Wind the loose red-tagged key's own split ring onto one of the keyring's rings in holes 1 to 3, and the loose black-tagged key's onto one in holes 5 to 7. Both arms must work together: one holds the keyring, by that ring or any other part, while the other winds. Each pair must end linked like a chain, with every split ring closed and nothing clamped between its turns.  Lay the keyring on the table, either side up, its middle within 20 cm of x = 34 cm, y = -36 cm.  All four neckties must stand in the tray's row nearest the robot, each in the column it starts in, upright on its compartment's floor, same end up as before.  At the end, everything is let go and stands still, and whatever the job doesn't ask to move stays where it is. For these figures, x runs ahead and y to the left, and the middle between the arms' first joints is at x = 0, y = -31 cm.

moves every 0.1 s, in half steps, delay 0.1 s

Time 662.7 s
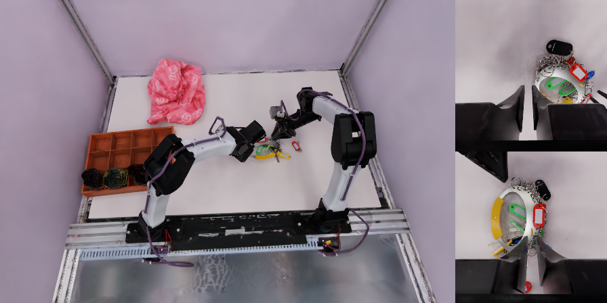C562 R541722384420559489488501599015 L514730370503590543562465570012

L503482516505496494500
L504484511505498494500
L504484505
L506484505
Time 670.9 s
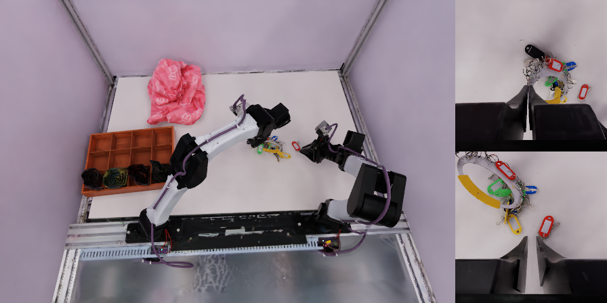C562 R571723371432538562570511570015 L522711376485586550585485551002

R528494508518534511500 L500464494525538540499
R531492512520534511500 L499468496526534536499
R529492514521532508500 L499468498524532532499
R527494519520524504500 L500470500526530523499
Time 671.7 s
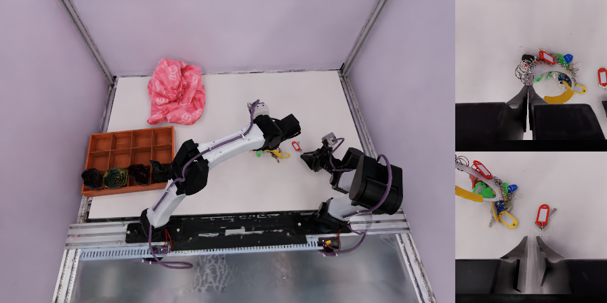C562 R573730369440527575580518558015 L523707373485574565598500522002

R518502518517510495500 L516434505534528496499
R518496518515510493500 L518434505534528496499
R517488516515508493500 L519438507534528494499
R515480516515508493500 L517446507534524489499
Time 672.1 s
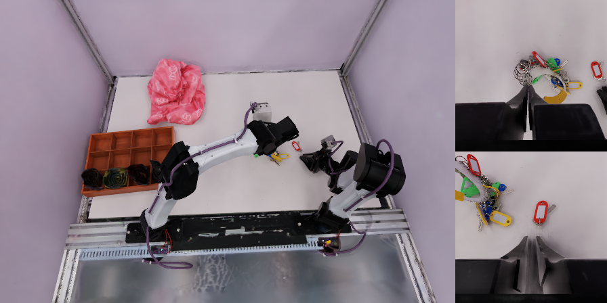C562 R573732370440525576580516557015 L524703372495568573600499508002

R514484512511508495500 L517448509533520484499
R513488509507508496500 L521448513533516479499
R511492507505506496500 L523448514532516476499
R510494505503506497500 L523448514532514474499
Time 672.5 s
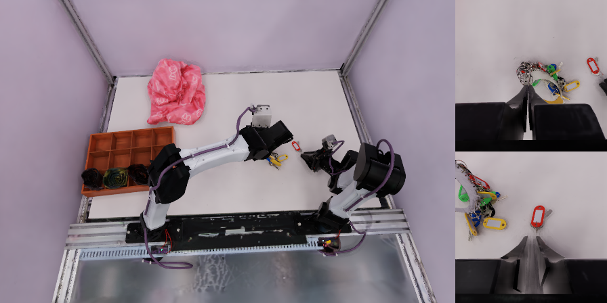C562 R574731371441523577581514557015 L523702372504562578600496498002

R510494505503506497500 L522448512531516472499
R507496504503504497500 L525446513532516469499
R505496503 L525446513532518467499
R503496503 L527448515530516462499
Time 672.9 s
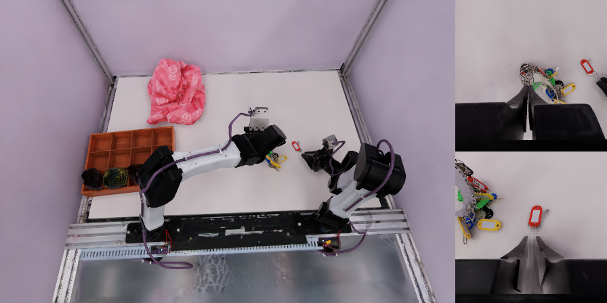C562 R575730371443523579582512556015 L523702373513555583599492490002

L529452518528514456499
L530456522527510450499
L530460524525510446499
L529464527526508442499
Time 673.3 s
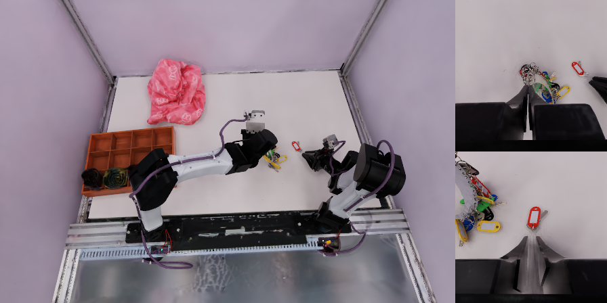C562 R575730371443523579582511556015 L524703374523546586597482483002

L529464527527510439499
L531462526527508437499
L533462525525508438499
L535464527522504441499
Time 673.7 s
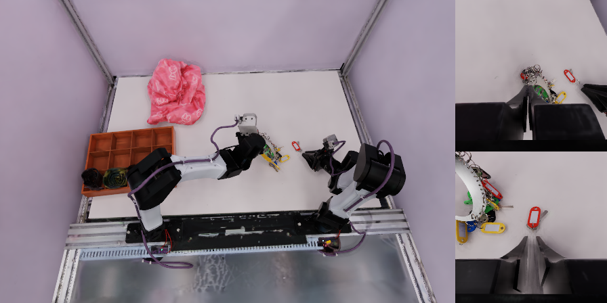C562 R575730371443523579582511556015 L525706377532535588592466480002

L536474529516502443499
L535490527511498446499
L530500522508498450499
L523496514507500460499
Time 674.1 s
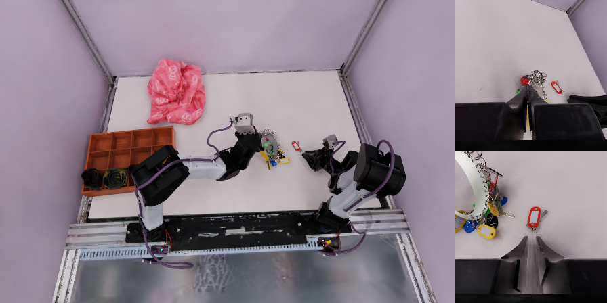C562 R575730371443523579582511556015 L528706381536524590585451479002

L519498509505500463499
L515498508506500465499
L516502510504500465499
L511502507504500472499
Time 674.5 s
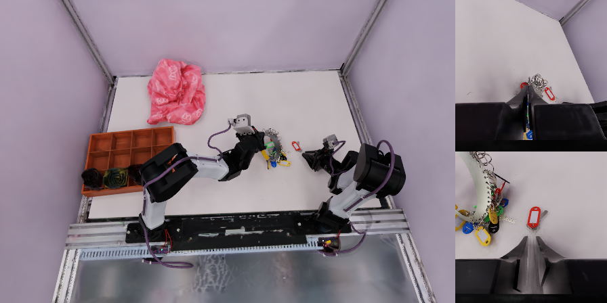C562 R575730371443523579582511556015 L530707383537519591579442480002

L508504506503500474499
L509502503503500474499
L510504505502500472499
L510508505503500474499
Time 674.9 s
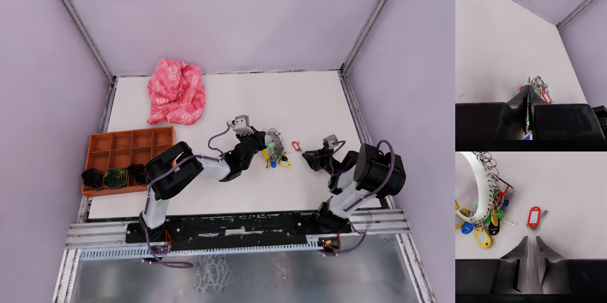C562 R575730371443523579582511556015 L531708385537517592575437481002

L507504504504502478499
L506498500502502480499
L504492499504502484499
L504488499504502484499
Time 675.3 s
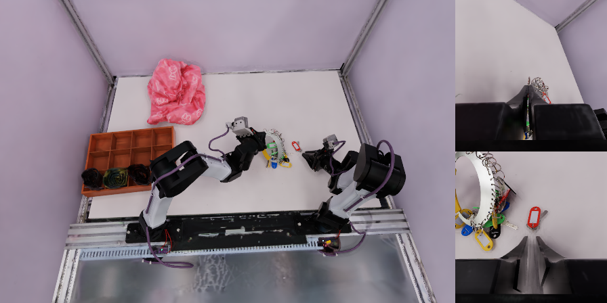C562 R575730371443523579582511556015 L532710385537516592573435482002

L504488499504502486499
L504490499504502486499
L501490498504502486499
L501492498503502491499
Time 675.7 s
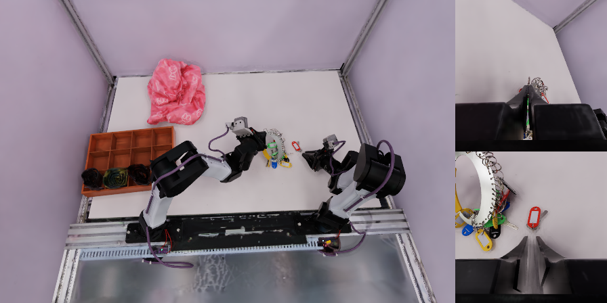C562 R575730371443523579582511556015 L532710385537514592571432481002

L502492499502502493499
L502494499
L502494499
hold
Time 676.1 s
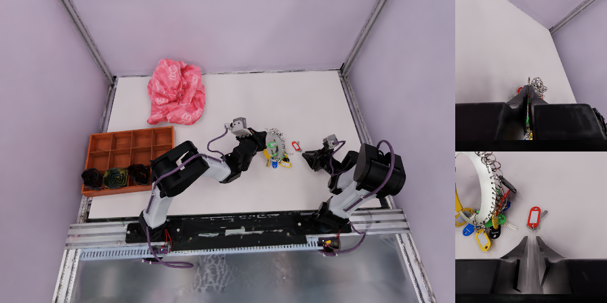C562 R575730371443523579582511556015 L532709385539512591569430480002

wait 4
R500500500
R499502502
R499502502
R497504503
R497504505
R496506507
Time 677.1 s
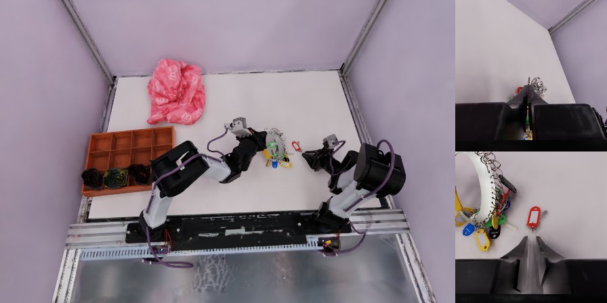C562 R575730371443523579582512556015 L532709385539512591569430480002

R499502509
R497502511
R495500512
R496500514
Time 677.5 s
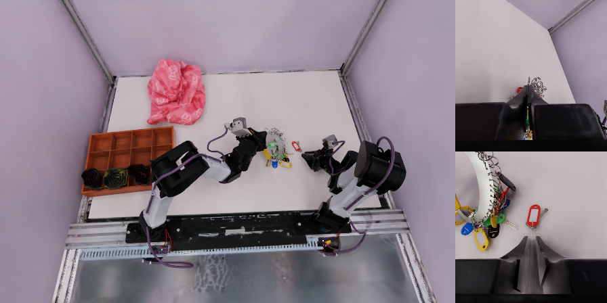C562 R575732372443523578582513556015 L532709385539512591569430480002

R496500516
R499500517
R498502515
R498502515
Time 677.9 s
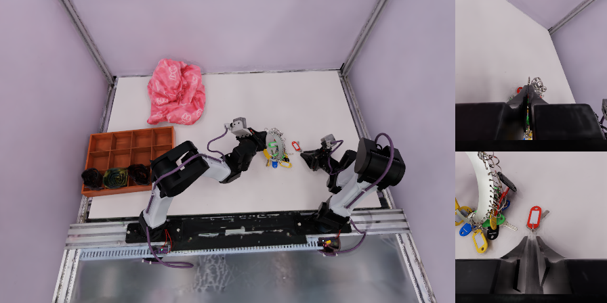C562 R574732373442523578581512557015 L532709385539512591569430480002

R500500513
R499498511
R500498506
R500498506
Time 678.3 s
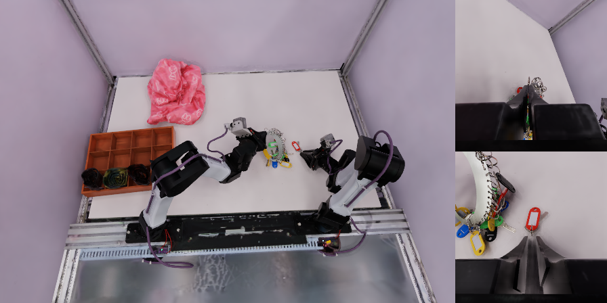C562 R574732374442523578582511557015 L532709385539512591569430480002

R500498506
R500498506
R499498504
hold
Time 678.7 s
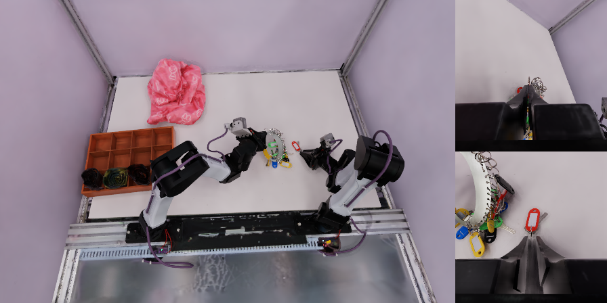C562 R574732374443523579582511556015 L532709385539512591569430480002

hold
hold
hold
R499504496
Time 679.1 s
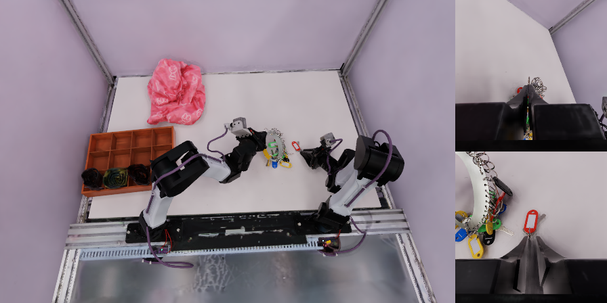C562 R574732375444523580583511555015 L532709385539512591569430480002

R499504496
R497502497
hold
hold
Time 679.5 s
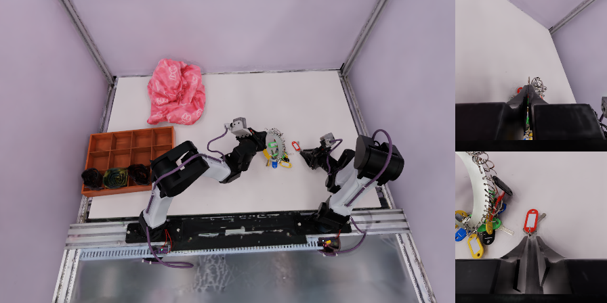C562 R574732375444523579583511555015 L532709385539512591569430480002

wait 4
R498500499
R496500501
R496502501
R497502503
R499504504
R497506503
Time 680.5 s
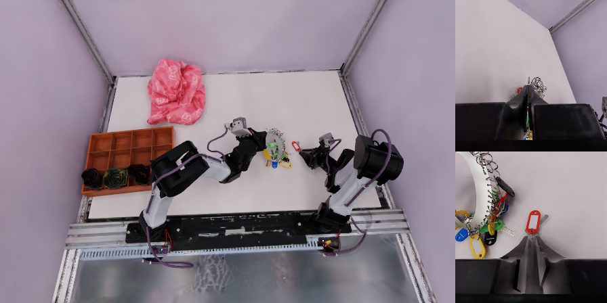C562 R573732375443522579582510556015 L532709385539512591569430480002

R497508503
R497506503
R501506504
R503506503
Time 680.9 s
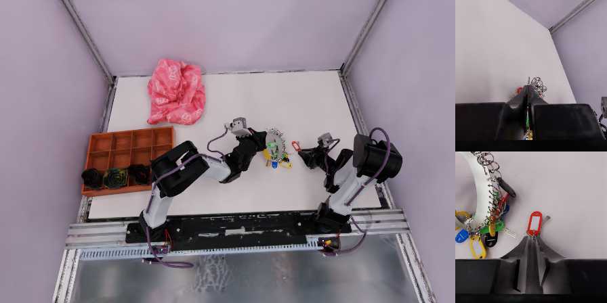C562 R572732375443522579582510556015 L532709385539512591569430480002

R502506501
R502506501
R502504501
R502504501
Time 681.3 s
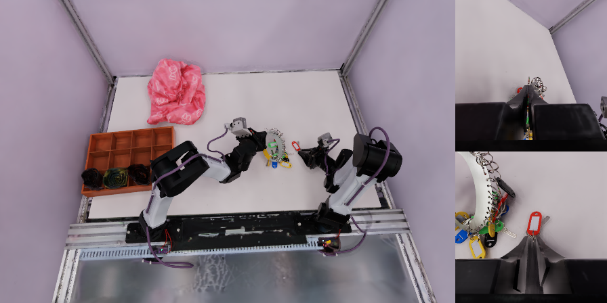C562 R572733375443522579582510556015 L532709385539512591569430480002

R502504499
R502504499
R502504499
R502504499
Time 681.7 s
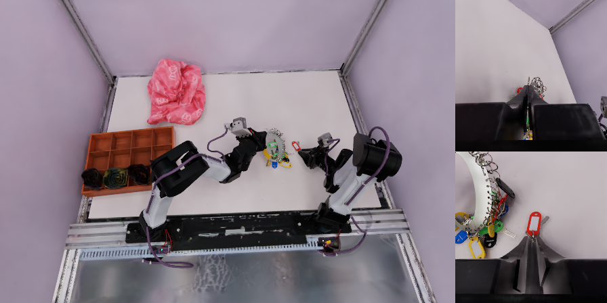C562 R572733375443522579582510556015 L532709385539512591569430480002

R502504499
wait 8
R502502499
hold
hold
hold
hold
hold
R499502498498500501485
R499502498498502501485
R499502496498500501490
hold
